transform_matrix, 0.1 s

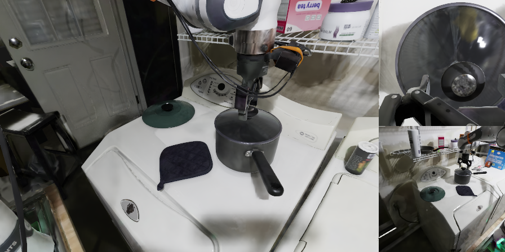R 626 -218 159, 1 -1 -100, -97 -25 0, 88. Camera 200 -460 449, 53 63 -57, 73 -68 -8
matrix: 0.247 -0.969 0.007 0.626 -0.969 -0.247 -0.012 -0.218 0.013 -0.004 -1.000 0.159; gripper: 0.088

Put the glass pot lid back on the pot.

matrix: 0.249 -0.969 0.009 0.626 -0.969 -0.249 -0.011 -0.218 0.013 -0.006 -1.000 0.196
